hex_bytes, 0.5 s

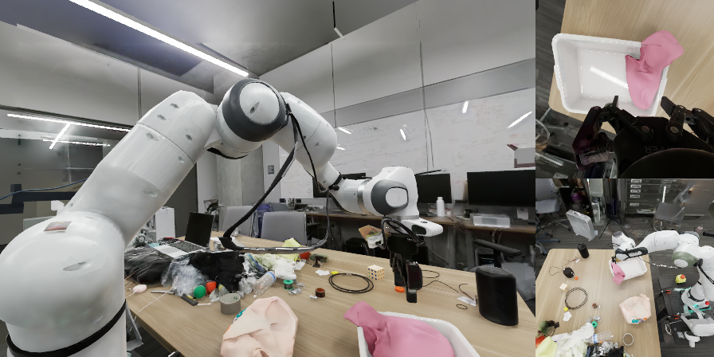R 360 315 590, 0 100 -1, 25 1 97, 84. Camera 519, 0 -3 100, 100 5 0

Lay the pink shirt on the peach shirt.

801838B17800800802000
